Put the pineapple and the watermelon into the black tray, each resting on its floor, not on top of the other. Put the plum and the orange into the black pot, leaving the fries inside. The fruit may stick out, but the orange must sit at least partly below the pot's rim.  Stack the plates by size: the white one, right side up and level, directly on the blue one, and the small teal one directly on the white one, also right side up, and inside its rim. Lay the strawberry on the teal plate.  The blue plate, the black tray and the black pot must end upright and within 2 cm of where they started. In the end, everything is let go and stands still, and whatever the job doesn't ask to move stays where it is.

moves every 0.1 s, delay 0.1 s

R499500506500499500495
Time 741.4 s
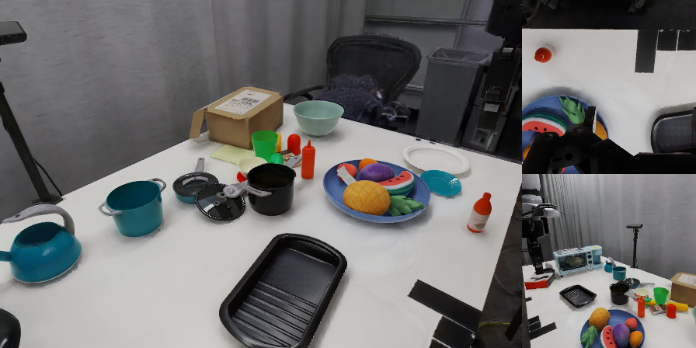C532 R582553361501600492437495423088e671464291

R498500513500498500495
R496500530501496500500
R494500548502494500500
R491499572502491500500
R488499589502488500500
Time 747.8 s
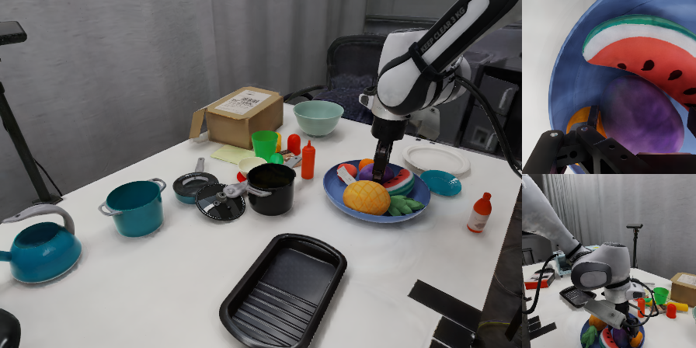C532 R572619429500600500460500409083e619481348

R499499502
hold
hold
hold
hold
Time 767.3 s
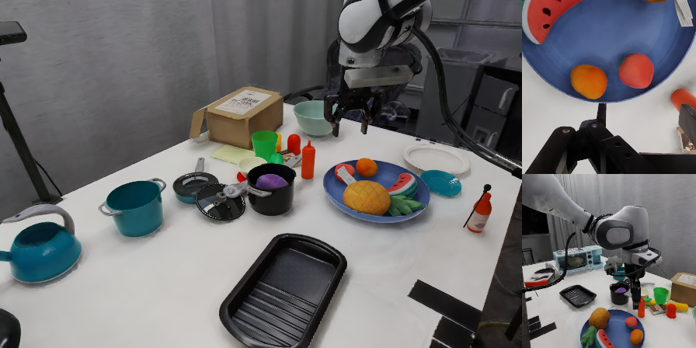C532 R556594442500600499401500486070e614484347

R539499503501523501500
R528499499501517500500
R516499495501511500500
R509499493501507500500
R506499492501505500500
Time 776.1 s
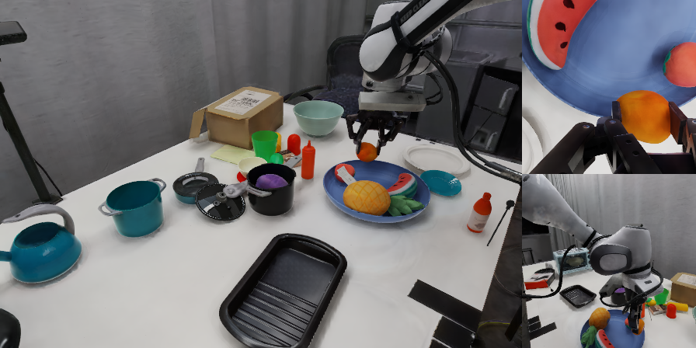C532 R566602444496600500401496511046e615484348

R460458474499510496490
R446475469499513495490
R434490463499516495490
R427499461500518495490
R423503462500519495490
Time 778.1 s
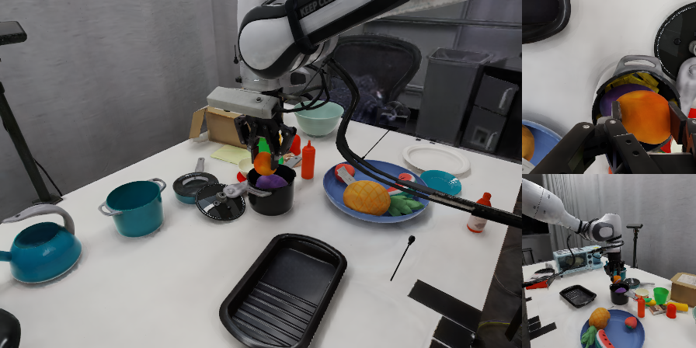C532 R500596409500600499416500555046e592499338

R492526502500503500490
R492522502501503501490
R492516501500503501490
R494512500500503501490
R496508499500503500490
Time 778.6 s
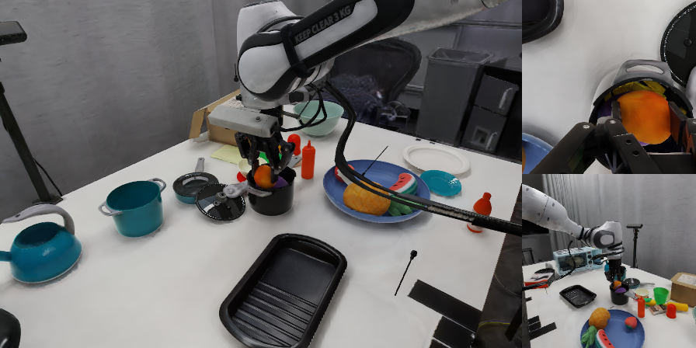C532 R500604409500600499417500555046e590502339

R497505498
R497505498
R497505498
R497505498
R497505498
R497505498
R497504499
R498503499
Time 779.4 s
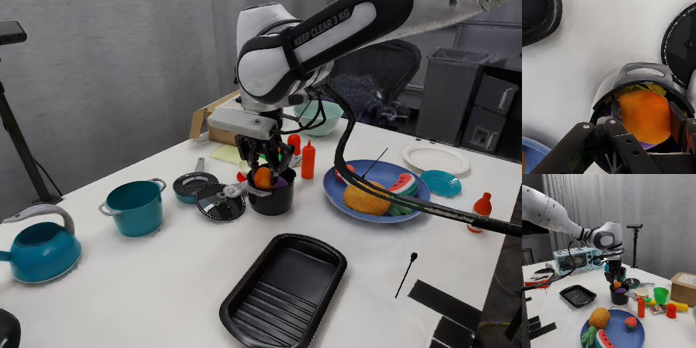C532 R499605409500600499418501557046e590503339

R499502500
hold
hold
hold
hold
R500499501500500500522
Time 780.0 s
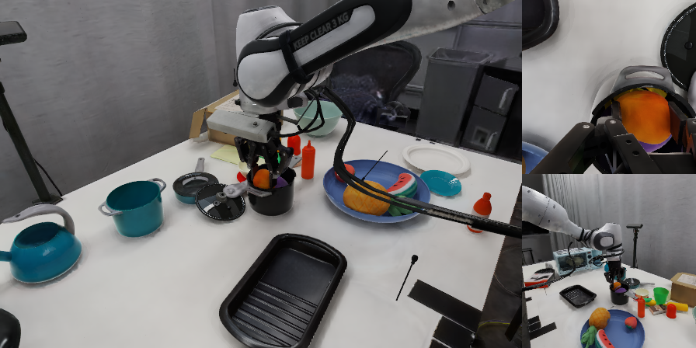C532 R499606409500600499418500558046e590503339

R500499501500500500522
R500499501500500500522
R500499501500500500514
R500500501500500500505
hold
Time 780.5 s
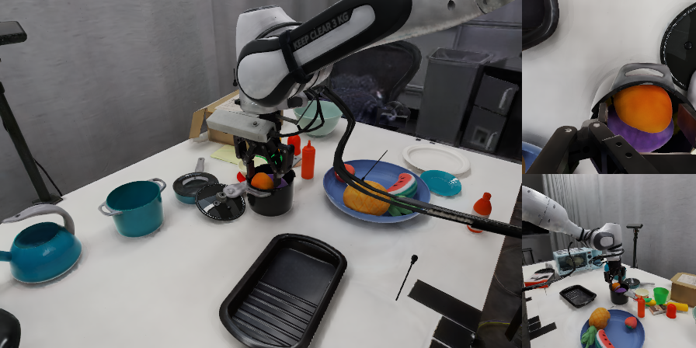C532 R499606409500600499418500558068e590503339

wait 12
R502495499
R503490498
R503477498
R503465498
R504460498
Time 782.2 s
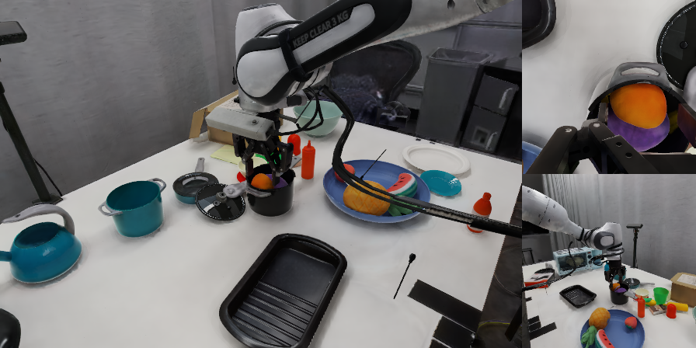C532 R498603409499600500418499557068e590503339

R505460498
R514471499
R521483500
R539492501500503497500
R555497501500504497500
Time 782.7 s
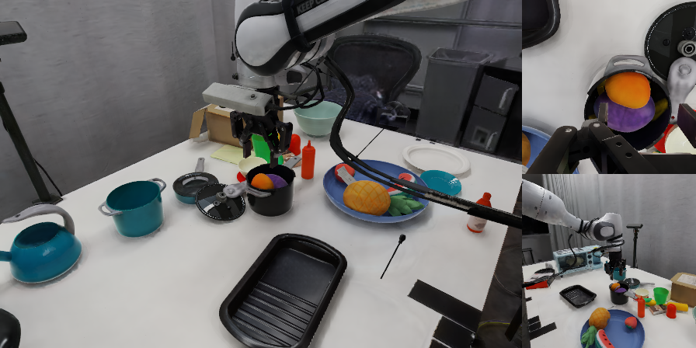C532 R498594410498600500419498558068e592499338

R575497502500506498500
R589495502500507499500
R601494500500507500500
R608493497499506500500
R610494493499506500500
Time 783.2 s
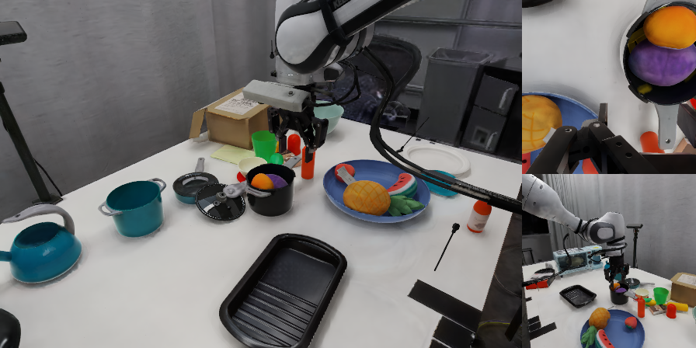C532 R524595418500600501426500567068e602487337

R610495491499506501500
R607496490499506501500
R605497489499505501500
R597497488499504501500
R588498488499504502500
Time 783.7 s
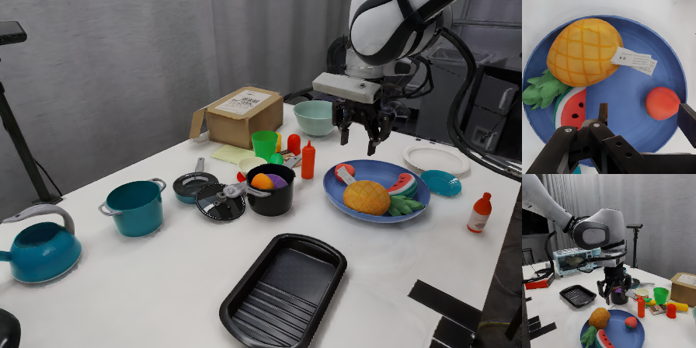C532 R560594423502600500434501575068e618474334

R573498487500503502500
R561499486
R544499485500500502500
R532500484
R520500485
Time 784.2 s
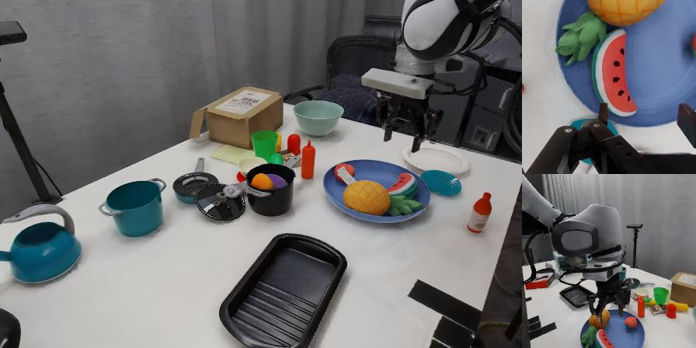C532 R580593424501600500439500579068e628469332

R513501486
R509501487
R509501487
R508501488
R508501488
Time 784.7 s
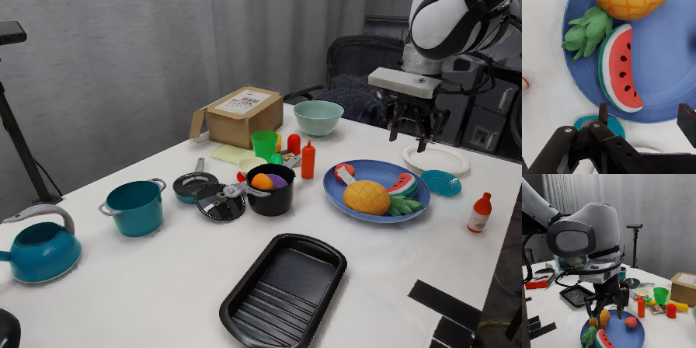C532 R582593423500600500438500579068e630468331

R508501488
R506501490
R504500493
R501500497
hold
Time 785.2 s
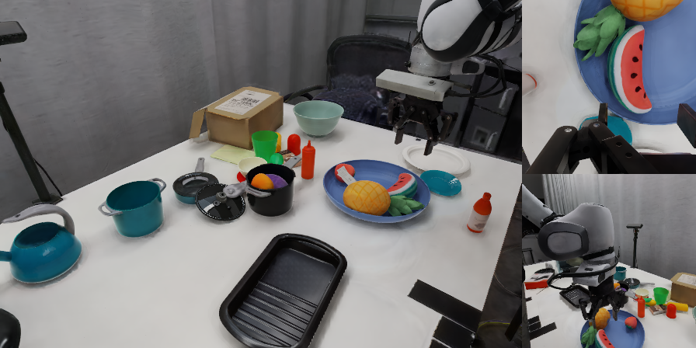C532 R584593420499600500437500577068e633467330

R498501502
R498502502
R499502502
R499502503
R500502503
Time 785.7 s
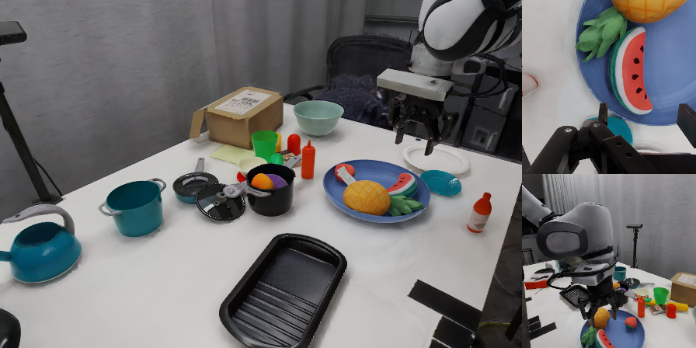C532 R584593420499600500436499577068e633466330

R500502503
R499502503
R499502503
R499501502
R498500502
R498499502
R498499502
hold
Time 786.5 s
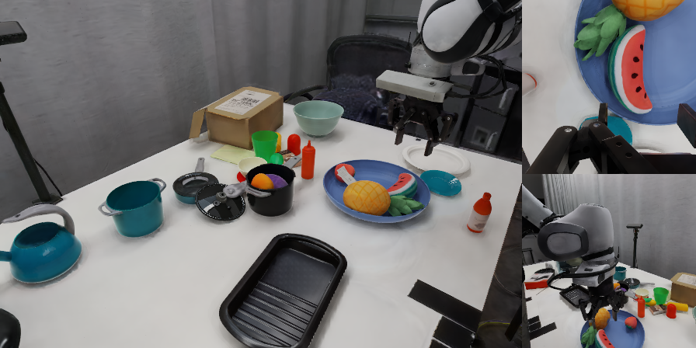C532 R584593420499600500436499577068e632467330

hold
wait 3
R500500497498499498500
R499501496496496497500
R498510495492491494500
R496519495490486491500
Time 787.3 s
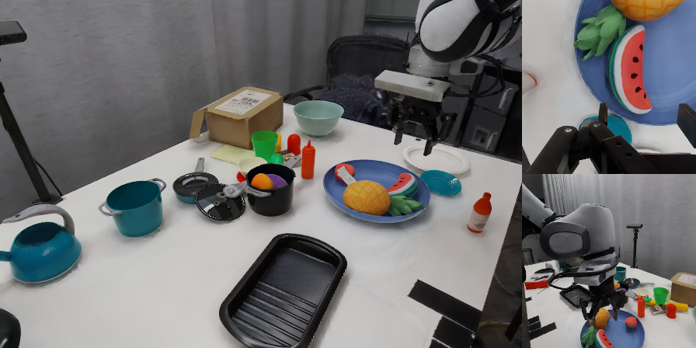C532 R584594420501600499436501576068e631468331

R496535496490486491500
R496548498492488492500
R497554499494492495500
R499554500496495497500
R499547504498497500500
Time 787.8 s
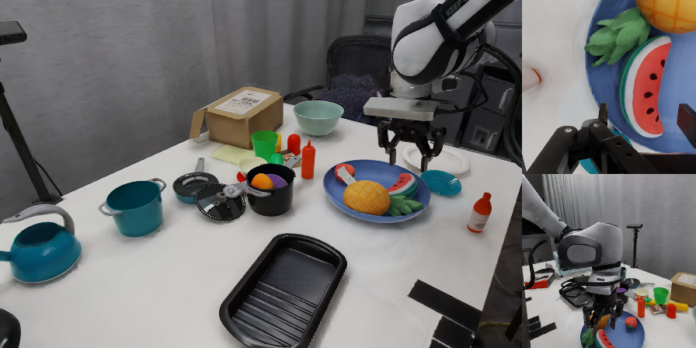C532 R583606417512599491427515567068e621473336

R499540505
R498531505
R498524505
R497517503
R498512501499499503500
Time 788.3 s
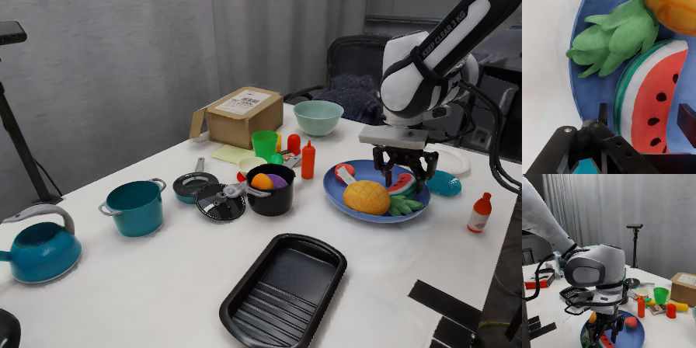C532 R583620418514598490427517566068e614480341

R499507499499499503500
R499503498500499503500
R499501499500499503500
R499500499500499503500
R499501499500499503500
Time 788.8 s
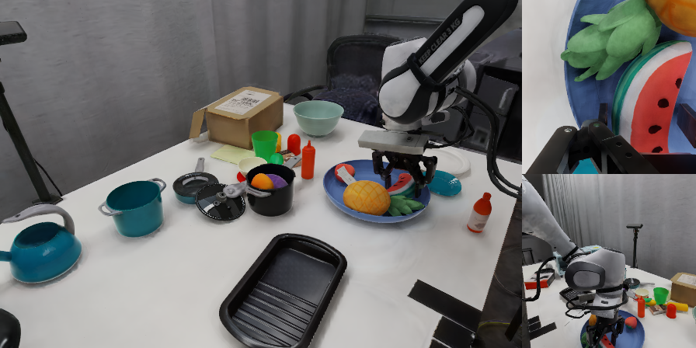C532 R583622417514598490427517566068e613481342

R499501499500499503500
R499501499500499503460
R500500498499500503460
R501500497499500502460
R502499497500500501460
R501499497500500500460
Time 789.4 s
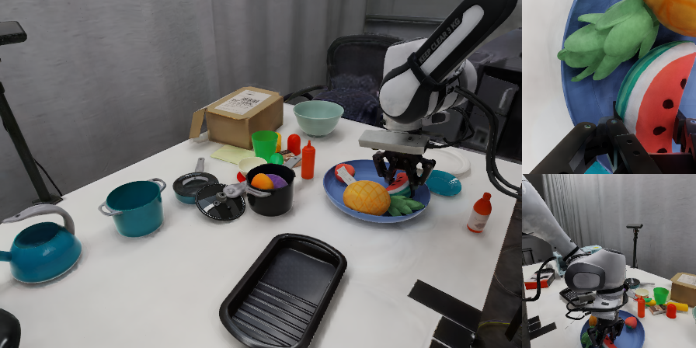C532 R583623418512599489426516565043e613481342

R500498497500500500460
R500498497500500500460
R500498498500500500460
R500498498
hold
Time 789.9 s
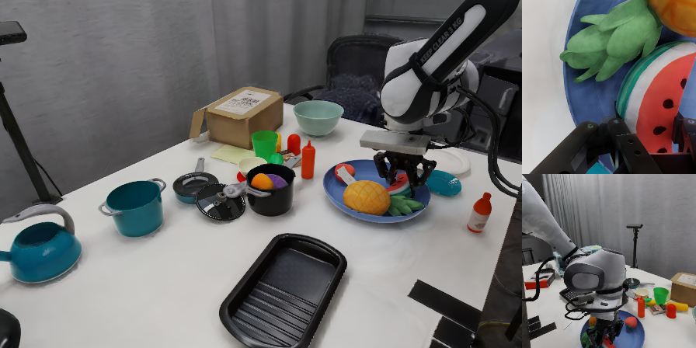C532 R583622417511599489426516565041e614480342

hold
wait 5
R501495499
R503490498
R503476498
R504463498
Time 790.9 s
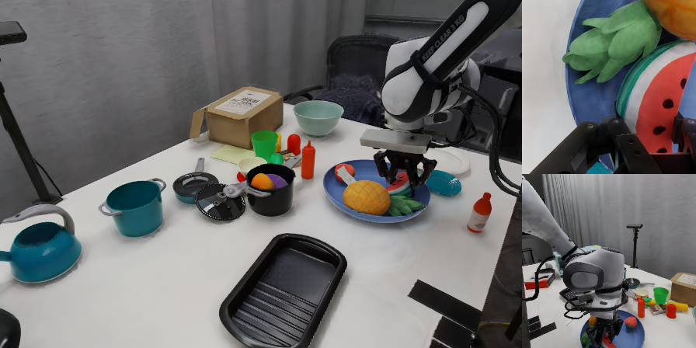C532 R583621417511599490425515565041e616479341

R503446496
R502434493
R492433485499500499490
R483437479
R467454467500499499490
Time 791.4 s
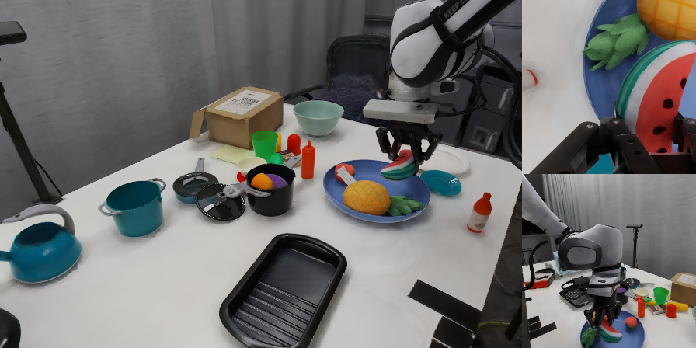C532 R580603416509599491424513564041e622472335

R455470458500498499490
R444486449501497498490
R438496443501497498490
R436501441501496498490
R435501443501496498490
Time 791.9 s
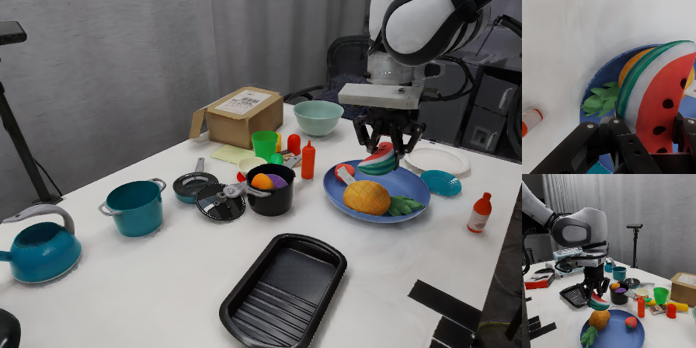C532 R557593396507599492420511559041e625468326

R434500446502497499490
R432499450502497500490
R429500453503497500490
R426503454503497500490
R429505458502497500490
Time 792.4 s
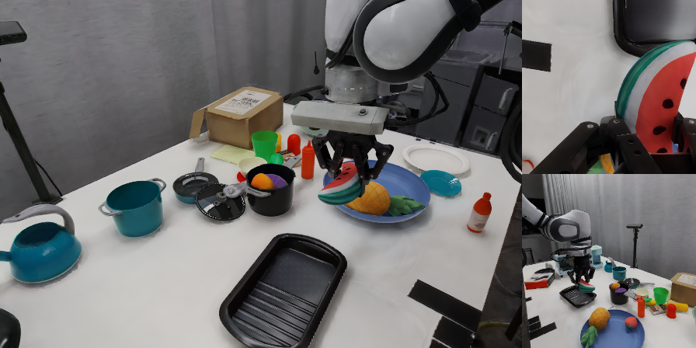C532 R536591375506600493416508554041e621469322

R432507462502498500490
R442508471
R450508477501500499490
R463507486
R472506491500501498490
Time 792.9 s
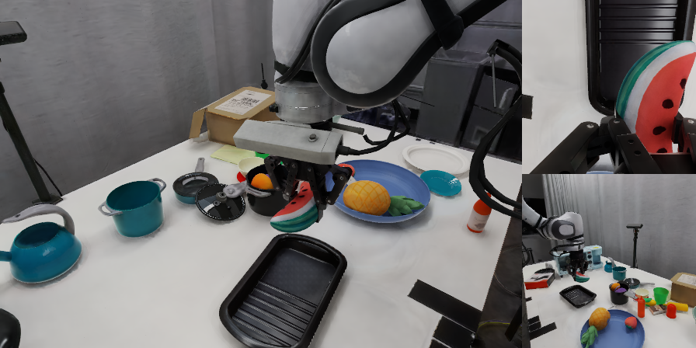C532 R515591359503600496414505550041e612473319

R482505497
R489505501500502497490
R493504502499502497490
R495504502499502497490
R496504502499502497490
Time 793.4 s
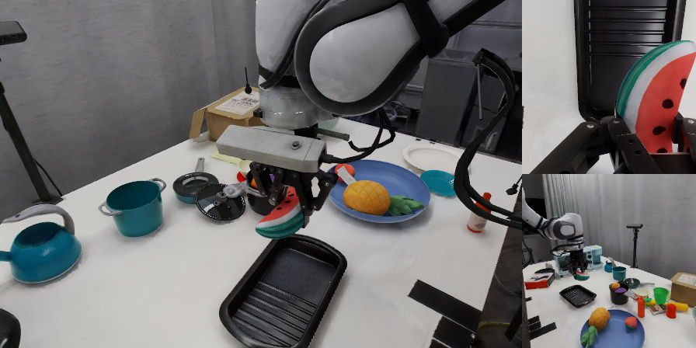C532 R510591357502600497413504549041e609475318

R496504502499502497490
R495504502
R496504502
R497503502
hold
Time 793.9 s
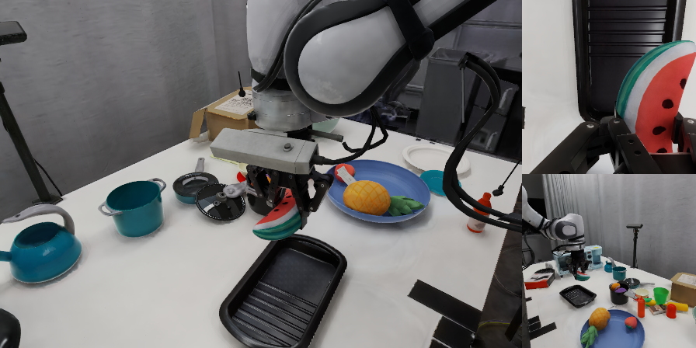C532 R510592357505600496414506551041e607476319

hold
R501498500
R502497500
R502498499
R502498499
R502498499
R502498499
R502498499
R502498499
R502499499
R502499499
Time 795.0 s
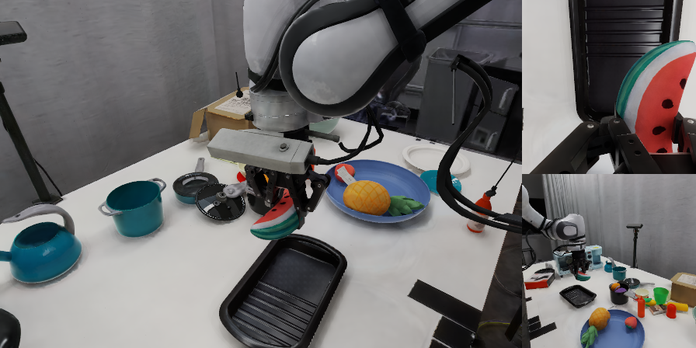C532 R509593358505600496414506551041e606477319

R502500499
R502501499
R502501499
R502501499
hold
hold
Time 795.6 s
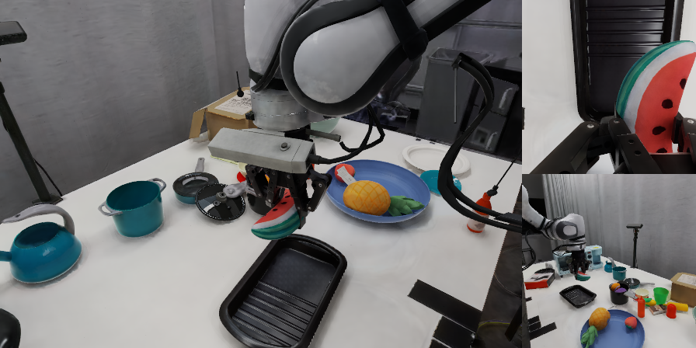C532 R509592358505600496414507551040e607476319

hold
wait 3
R498505500
R497509500501499500490
R496520500
R494531501
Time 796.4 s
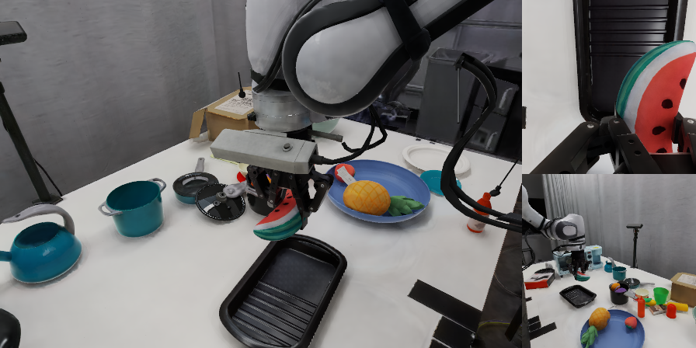C532 R510593357506600496414507551040e606477319

R493542501
R492550501
R492551501
R491548501
R491542501
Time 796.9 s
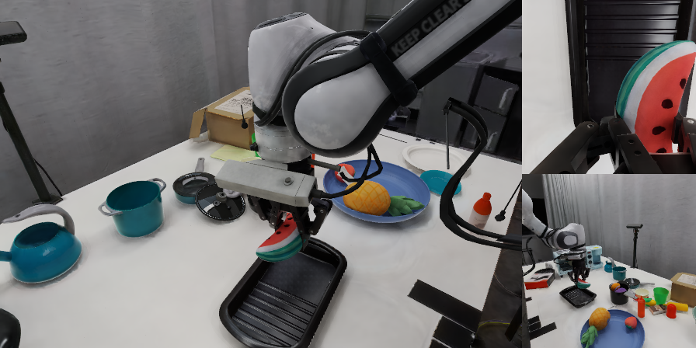C532 R511606357506600496414507550040e602480319

R491537501
R491532501
R491529501
R491525502
R491522502
